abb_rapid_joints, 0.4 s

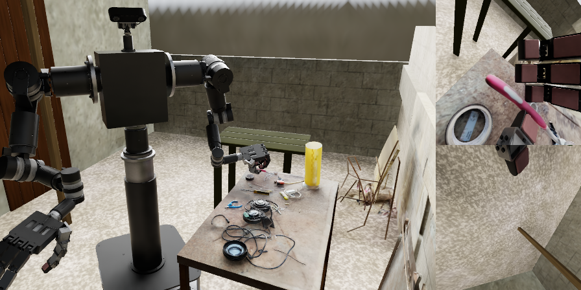R joints 122 -79 -126 -69 -63 63 65, 624 -490 145, 77 13 -62, 14 -99 -4, 117, tips -37 84 167, 68 210 227, 66 239 203, 64 257 170. L joints 107 71 109 71 79 -98 77, 82 750 55, 64 48 -60, 54 -83 -9, 10, tips -17 -100 156, -29 -122 141, -40 -125 104, -39 -143 79. Torso joints 107. Base. Camera 1668 -318 906, -85 41 -34, 43 90 0
T_ROB_R: MoveAbsJ [122.2,-79.2,-125.8,-69.4,-63.2,63.1,65.1], vmax, fine, tool0;
T_ROB_R: g_MoveTo 117.0;
T_ROB_R: Set_thumb [-37.4,84.3,167.0];
T_ROB_R: Set_index [68.2,210.4,226.9];
T_ROB_R: Set_middle [66.0,238.8,202.6];
T_ROB_R: Set_ring [64.5,257.3,169.9];
T_ROB_L: MoveAbsJ [106.8,71.5,109.0,71.3,79.0,-97.6,76.6], vmax, fine, tool0;
T_ROB_L: g_MoveTo 10.2;
T_ROB_L: Set_thumb [-16.8,-100.0,155.6];
T_ROB_L: Set_index [-29.2,-121.8,140.7];
T_ROB_L: Set_middle [-40.1,-124.9,104.3];
T_ROB_L: Set_ring [-38.6,-143.3,79.2];
Set_torso [107.0];
Set_base [0.0,0.0,0.0];

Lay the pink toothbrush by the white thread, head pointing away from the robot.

T_ROB_R: Set_thumb [-37.4,84.5,166.8];
T_ROB_R: Set_index [67.9,210.3,226.9];
T_ROB_R: Set_ring [63.6,257.1,169.8];
T_ROB_L: MoveAbsJ [110.2,69.0,108.7,64.1,75.3,-96.7,66.4], vmax, fine, tool0;
T_ROB_L: g_MoveTo 9.5;
T_ROB_L: Set_thumb [-16.9,-100.0,155.5];
T_ROB_L: Set_index [-29.2,-121.8,140.8];
T_ROB_L: Set_middle [-40.1,-125.1,104.4];
T_ROB_L: Set_ring [-38.6,-143.2,79.0];
Set_base [0.0,0.0,0.1];
